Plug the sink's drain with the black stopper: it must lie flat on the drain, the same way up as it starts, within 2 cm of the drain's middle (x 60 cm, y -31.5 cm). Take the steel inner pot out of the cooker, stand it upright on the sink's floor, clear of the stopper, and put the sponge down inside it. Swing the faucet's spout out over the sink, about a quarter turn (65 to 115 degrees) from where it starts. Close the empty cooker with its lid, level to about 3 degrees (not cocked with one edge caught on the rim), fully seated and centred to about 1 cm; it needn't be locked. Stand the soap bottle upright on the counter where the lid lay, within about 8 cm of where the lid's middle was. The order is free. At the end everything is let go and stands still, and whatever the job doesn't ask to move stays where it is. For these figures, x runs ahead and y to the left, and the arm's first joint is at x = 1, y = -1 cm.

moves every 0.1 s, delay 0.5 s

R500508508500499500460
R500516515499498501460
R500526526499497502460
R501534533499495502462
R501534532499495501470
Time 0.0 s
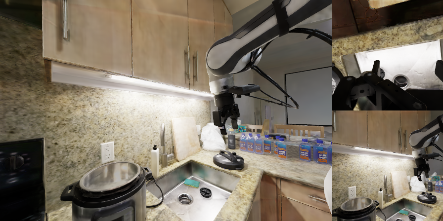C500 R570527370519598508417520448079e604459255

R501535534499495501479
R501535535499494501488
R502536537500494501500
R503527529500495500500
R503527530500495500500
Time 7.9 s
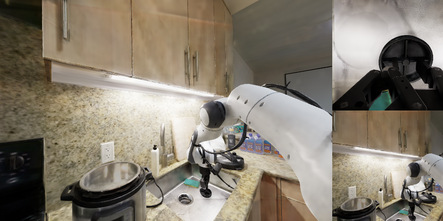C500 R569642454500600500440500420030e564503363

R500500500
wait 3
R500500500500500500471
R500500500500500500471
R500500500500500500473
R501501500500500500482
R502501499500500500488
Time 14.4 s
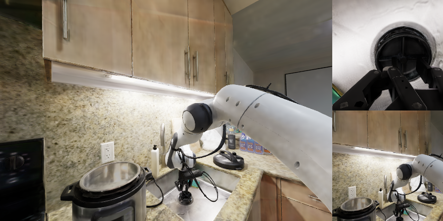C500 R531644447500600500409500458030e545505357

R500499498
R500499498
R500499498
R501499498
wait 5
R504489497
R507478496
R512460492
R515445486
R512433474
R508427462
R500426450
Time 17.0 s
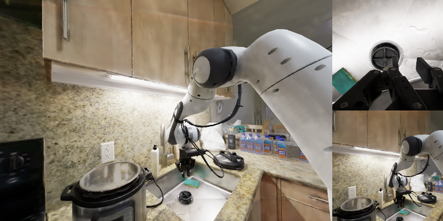C500 R531601428501600499410501457030e552469333

R476440446504503502500
R471442447505504502500
R468444448505504502500
R464447450506505502500
R463450452506506501500
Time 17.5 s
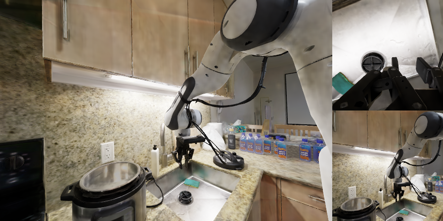C500 R525578409501600498409501459030e564455314

R460453454507507501500
R457455456507507501500
R460462463507507501500
R464468470507506501500
R467471476507506501500
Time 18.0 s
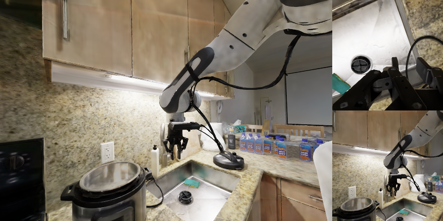C500 R512558390499600501407500463030e578449299

R477478487506505501500
R475478488505505500500
R473476487505505500500
R468474484506505500500
R473478488505504500500
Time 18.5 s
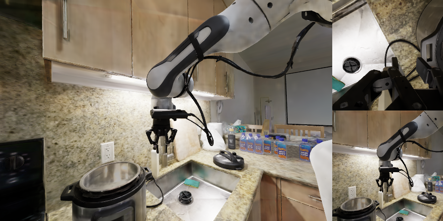C500 R496545373498600506405500470030e584449291

R475480489505504500500
R478482492505504500500
R479483493505504500500
R480484494504503500500
R482486496504503500500
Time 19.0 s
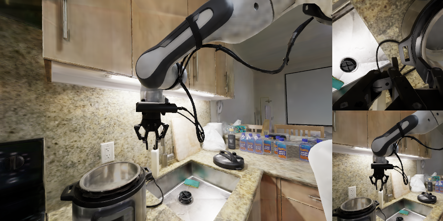C500 R487538365497599510403500476030e584449289

R484488498504502500500
R485490500504502500500
R486491500503502500500
R486491500503502500500
R486492500503501500500
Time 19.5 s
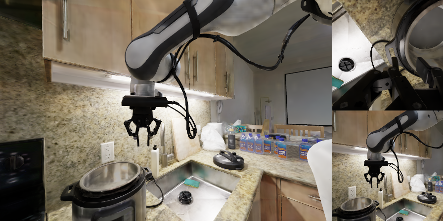C500 R481533360497599512402499480030e583448288

R486493501503501499500
R488494502503501499500
R490495504503501499500
R491496505
R491497506
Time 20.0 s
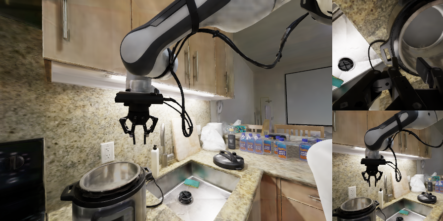C500 R478531358496599514402499482030e583448287

R492497505
R492497504
R494498503
R497499502
hold
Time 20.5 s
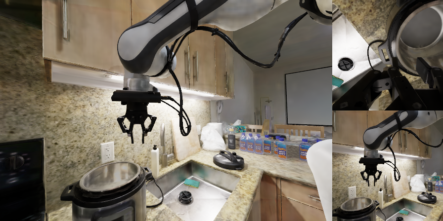C500 R477530357497599514402499482030e582448287

hold
R502500500
R502500500
R502500500
R502500500
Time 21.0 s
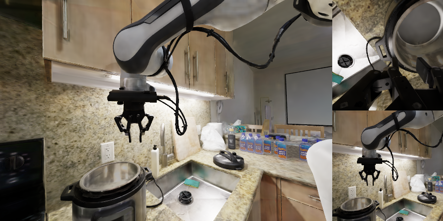C500 R474529358497599517402500482030e580448288

R502500500
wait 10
R502507499502502499500
R502514499504504497500
R502525499507507494500
R500533499509509493500
R498540500511511492500
R495544501511512492500
R493542503511511493500
R492540504510510494500
R492532504508508496500
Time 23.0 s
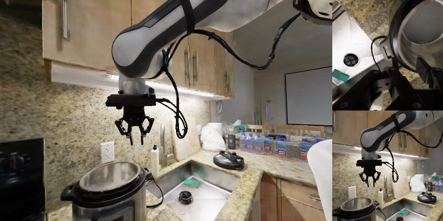C500 R476533357502598521401505487030e579449288

R492526504506507497500
R492517504504504499500
R493510504502502500500
R494509503
R494511503
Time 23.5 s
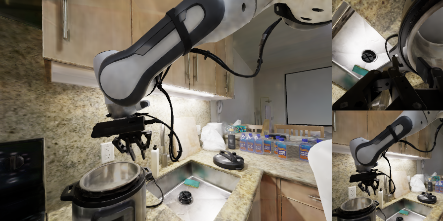C500 R478546356518593533402518502030e573449290

R495515502
R495519502
R494517502
R493516502
R492516502
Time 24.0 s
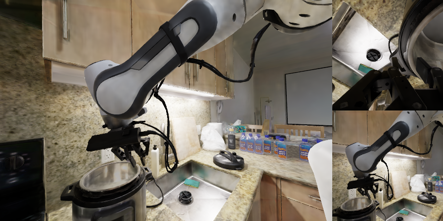C500 R478551357522591536402520507030e569449292

R492516502
R492517502
R493517502
R492515502
R492513501
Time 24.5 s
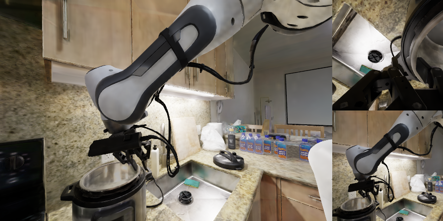C500 R479554357523590536403522508030e568450292

R493513501
R493513501
R493513501
R494512500
R497511500
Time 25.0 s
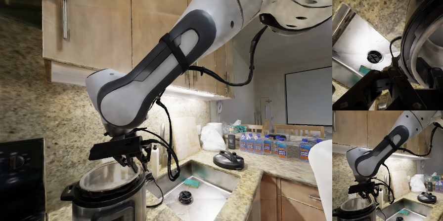C500 R479556357523590536403521508030e568450292

R497511500499500500471
R497511500499500500471
R498511500499500500473
R500511499499501499482
R502510500499501499491
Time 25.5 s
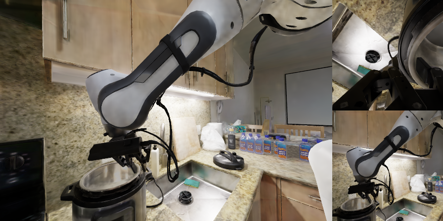C500 R478556357521590537402520507030e568450292

R504509499
R505508499
R505508499
R505508499
R505508499
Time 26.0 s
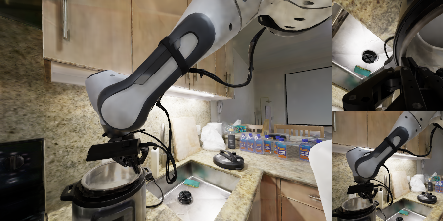C500 R476557358519591537402518507001e567450293

R505508499
R505508499
R505508499
R505508499
R505508499
R505508499
R505508499
R505508499
R505508499
R505508499
R505508499498501498528
R505508499498501498528
R505509499498501498525
R505510498498501498517
R503507499499501498508
hold
R498493501
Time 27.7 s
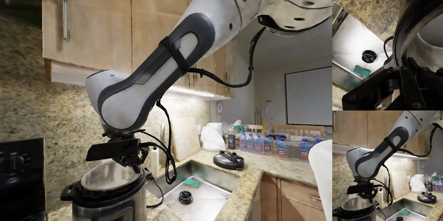C500 R476557358519591538402517507007e567450293

R498492501
R499492501
R499493500
R500494500
R501495499
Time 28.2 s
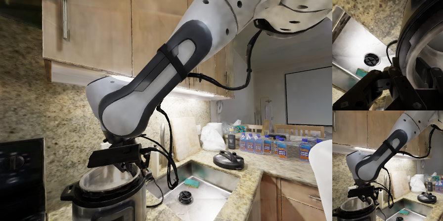C500 R478561357521591536402520507028e566450294

R501487499497498501500
R501479499495496503500
R500468498492492506500
R500460498490490507500
R499456498489488508500
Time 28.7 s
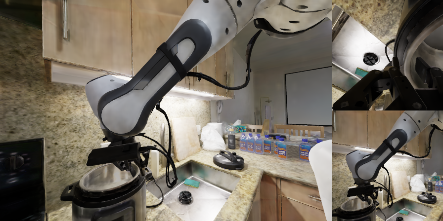C500 R477560358520591536402519507028e566450294

R499456498489488508500
R499458498489487508500
R499459497489487508500
R498466497490489507500
R498471497491490505500
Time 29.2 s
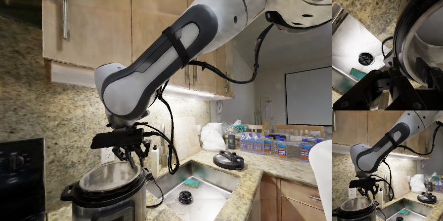C500 R476550358513594532401514501028e571449291

R498484497493493503500
R498493496495495501500
R497500496497496501500
R497503496498497500500
R497503497498497500500
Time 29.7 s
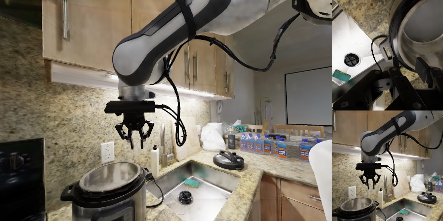C500 R476534358500598521401503488028e579448288

R498503497498497500500
R498503498
R499503499
R499503500
R499502500
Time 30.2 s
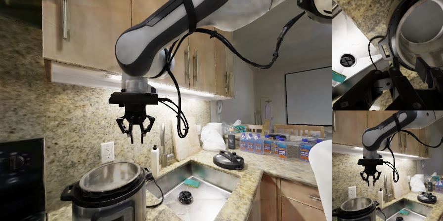C500 R476530358498598518401500484028e581448287

R499502500
hold
hold
hold
hold
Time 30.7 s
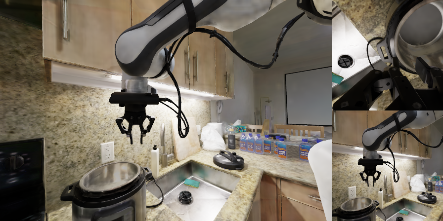C500 R475531357497599517402500482028e581448287

hold
R500508501503503498500
R500516501505506496500
R500530501510511492500
R501540501515514489500
R501545501516515488500
R501545502516515489500
R501531505513511493500
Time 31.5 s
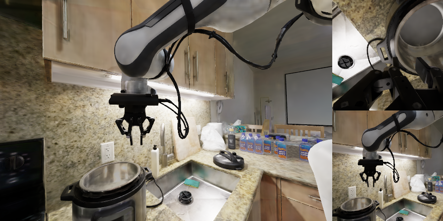C500 R475532357498599516402501482028e580449288

R503522507511509495500
R503516507510508496500
R503508507508506497500
R503503506506504498500
R503503506505502499500
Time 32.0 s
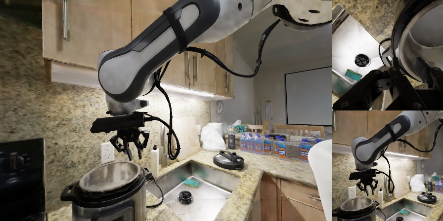C500 R475546356514595528401515498028e572449291

R504505506505501499500
R504509506505501499500
R505512505504501499500
R505510504504501500500
R504510504504501501500
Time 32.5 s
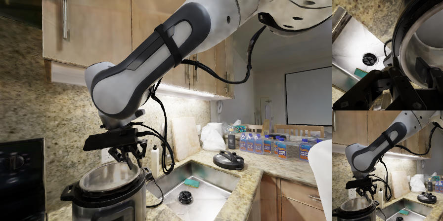C500 R475552356520592533402519505028e567450293

R504509505505501501500
R503510505505500502500
R502512505504500502500
R502512505504500502500
R501510505504500502500
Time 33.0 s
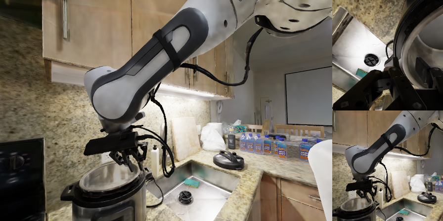C500 R476555356522592532402521506028e566450293

R500507505504500502500
R500505505504500503500
R500503505505500503500
R500503505505500503500
R500503504505499502500
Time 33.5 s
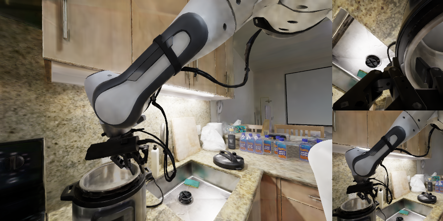C500 R477558356523592532403522507028e565450294

R501502503503499502500
R501500501502500501473
R502498501501500501473
R501497500501500501475
R502497500501500500484
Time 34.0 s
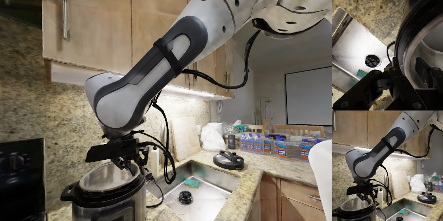C500 R477559357522591534402521507028e565450294

R503497500500500500487
R503497500500500499487
R503497500500500499487
R502498500
R502498501
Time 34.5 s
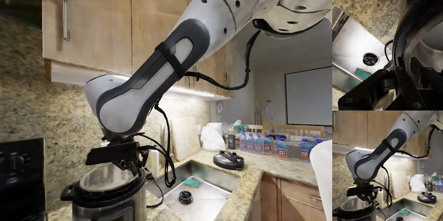C500 R476560357520591536402519507013e565450294

R502498501
R502498501
R502498501
R502498501
R502499501
R501499500
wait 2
R501493500
R501486500
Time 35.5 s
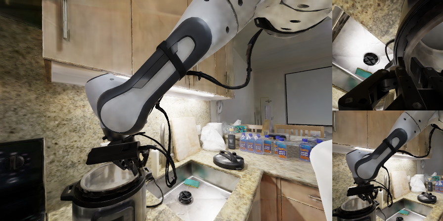C500 R477559357520591536402519508013e566450293

R501478500
R501471500
R501461499
R502454499
R502449498
R502447498
R502450497
R502455497
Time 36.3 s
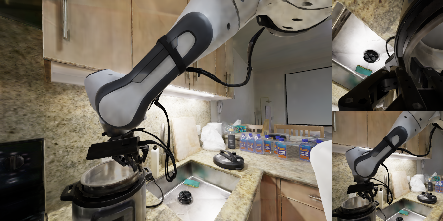C500 R477555358521591537402520507013e567450293

R503463497
R503469497
R504473497
R505475497
R503476496
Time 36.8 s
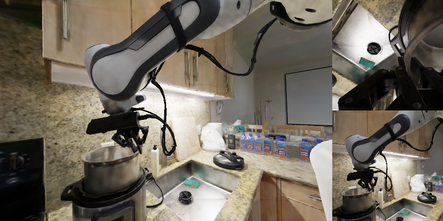C500 R477538358521590538402519507013e572449290

R500478497497500502490
R499479497497500503490
R497479498497500504490
R500474498497500504490
R504470498497500504490
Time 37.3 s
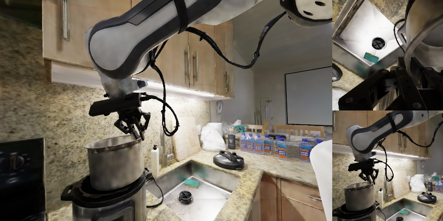C500 R480527358523590538403521508012e575449287

R510465497497500504490
R515462497497499505490
R519462499497499505490
R522464501497499505490
R525472507497499505490
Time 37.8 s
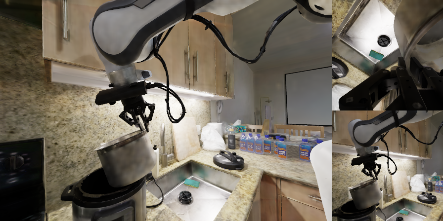C500 R484519359524589538403523508011e578449285

R527481513498498505490
R520490512498498505490
R522498516498498505490
R523503519499498504490
R525505523499498505490
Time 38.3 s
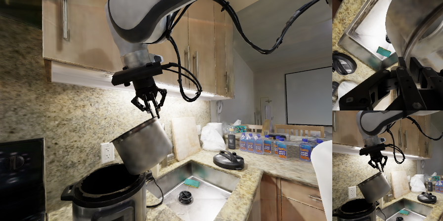C500 R496506359525589538403523509011e586449281

R515504519500498505490
R514506523501498505490
R514508527503498505490
R518511532503499505490
R512509528503499505490
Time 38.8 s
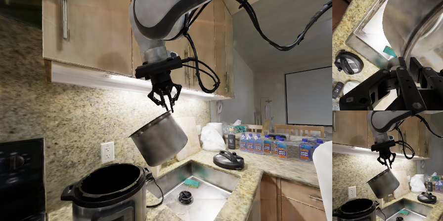C500 R509503365526590535403524509011e593450277

R511513529503500505490
R509517531504501505490
R511522534504502505490
R505517529504502505490
R503521530504503504490
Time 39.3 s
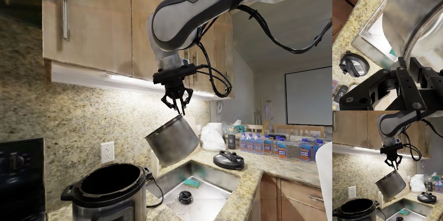C500 R521506372527591532404524511011e597451275

R501524532504505504490
R501530536504506504490
R497525532504506504490
R497528533504507504490
R497529535504508504490
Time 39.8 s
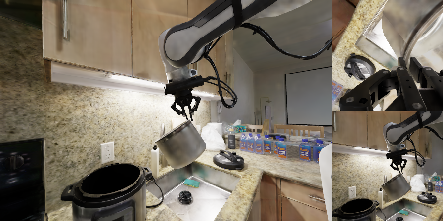C500 R530513380528591531404524517010e597451275

R499533538504509504490
R496526533504508504490
R496529533504508504490
R496531533505508504490
R498536536505508504490
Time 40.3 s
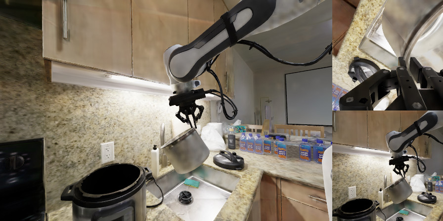C500 R536523387530591529406524523010e594450278

R496529531505506503490
R496532530505506503490
R495535529505506503490
R495539528505506504490
R496544527504506504490
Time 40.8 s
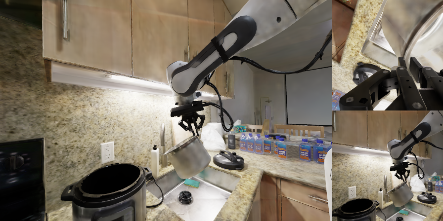C500 R541534395533591525409524533010e589449283

R495547526504505504490
R494543524504504503490
R493544521505503503490
R491546519505503503490
R491543517505502504490
